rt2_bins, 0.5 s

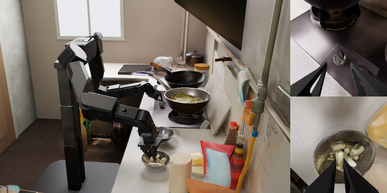R 467 -479 40, 16 5 -99, 95 -28 15, 16. L 447 338 46, 55 44 -72, 64 -77 2, 61. Camera 567 -1764 830, -10 93 -34, 99 11 0

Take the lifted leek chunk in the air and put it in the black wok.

0 128 183 189 164 164 103 225 68 84 149 162 83 37 97
